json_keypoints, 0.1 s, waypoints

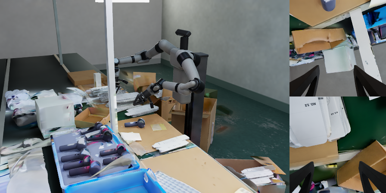R 455 -313 164, 12 13 -98, 2 99 13, 66. L 392 45 183, 78 -14 -61, 31 93 19, 51. Camera 928 1691 869, -33 -88 -34, -94 35 0
{"right": {"points": [439.7, -327.8, 282.3, 453.5, -355.5, 158.6, 455.5, -270.0, 169.7]}, "left": {"points": [298.2, 61.3, 256.1, 403.2, 77.8, 190.2, 381.4, 12.2, 176.6]}}

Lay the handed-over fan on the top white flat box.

{"right": {"points": [440.2, -327.9, 281.7, 453.8, -354.9, 157.8, 456.0, -269.3, 169.4]}, "left": {"points": [261.4, 76.1, 226.8, 372.3, 110.0, 163.8, 337.3, 7.9, 143.0]}}
